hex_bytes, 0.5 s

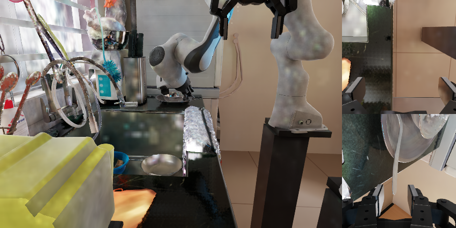R 93 215 1027, 44 55 71, -7 -77 64, 30. L 146 -17 440, 2 100 0, 100 -2 -6, 85. Camera 296, 0 29 96, 100 0 0

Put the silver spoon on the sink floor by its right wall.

7D77FC89C7E580580BA61800800800800800800006
